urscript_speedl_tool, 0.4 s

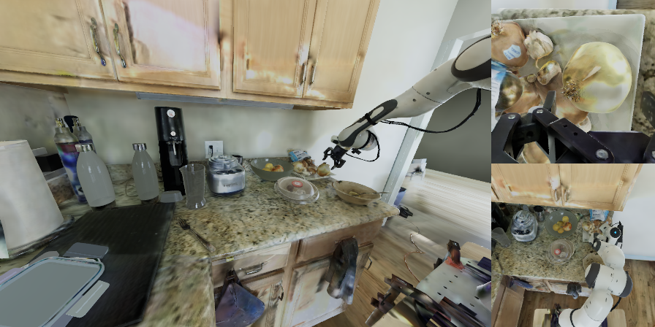R 585 286 914, -16 88 44, 27 47 -84, 88. Camera 392, 1 31 95, 100 -4 0

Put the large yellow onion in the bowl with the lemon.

speedl(in_tool([0.000, 0.009, 0.045, 0.00, 0.01, -0.01]), a=5)
rq_move(0)
